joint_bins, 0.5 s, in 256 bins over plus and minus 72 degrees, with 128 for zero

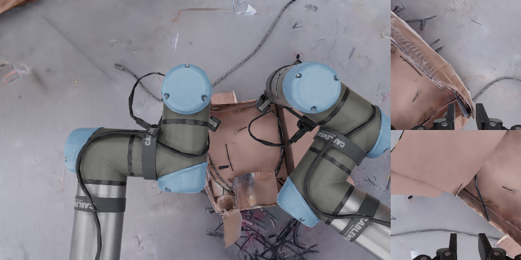R joints -50 -100 -97 -66 85 -172, 542 -125 221, 12 2 -99, -52 85 -5, 27. L joints -109 -108 -80 -86 93 208, 530 79 235, -6 11 -99, 73 69 3, 27. Camera 464 15 1062, 4 8 -100, -27 -96 -8

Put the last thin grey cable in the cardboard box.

112 108 150 122 131 170 79 141 120 129 140 126 93 78
